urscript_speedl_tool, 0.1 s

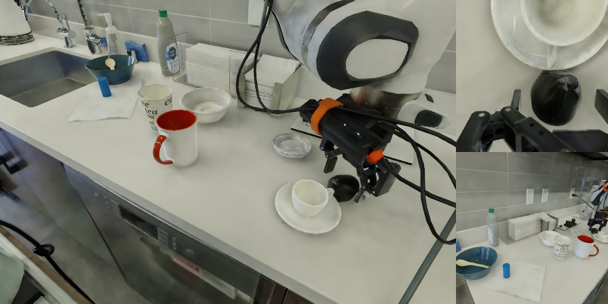R 229 366 344, -1 100 0, -41 0 91, 81. Camera 398, 0 63 77, 100 0 0

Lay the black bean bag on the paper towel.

speedl(in_tool([0.000, 0.001, 0.006, 0.00, 0.02, 0.02]), a=5)
rq_move(134)
